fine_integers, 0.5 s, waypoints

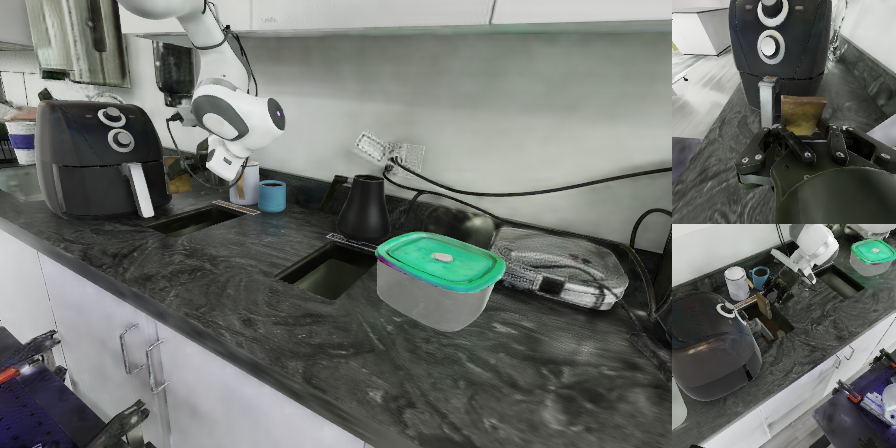R 564 211 129, -5 86 -51, 100 5 -1, 60. Camera 6 -535 336, 83 43 -35, 48 -87 8
56442,21070,12913,-15400,-16181,-8737,6022

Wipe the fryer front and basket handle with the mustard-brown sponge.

56511,21362,13095,-15320,-16201,-8782,1963
